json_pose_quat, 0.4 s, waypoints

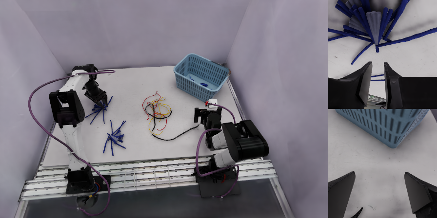R 320 -315 66, 97 -11 -22, -9 -99 8, 86. L 428 272 58, -1 1 -100, 73 -68 -1, 23. Camera -186 -46 864, 57 -4 -82, -8 -100 -1
{"right": {"position": [0.320, -0.315, 0.066], "rotation": [0.061, 0.782, -0.012, 0.621], "gripper": 0.086}, "left": {"position": [0.428, 0.272, 0.058], "rotation": [0.006, -0.916, -0.401, 0.005], "gripper": 0.023}}

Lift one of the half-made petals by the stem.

{"left": {"position": [0.423, 0.270, 0.030], "rotation": [0.006, -0.915, -0.404, 0.006]}}
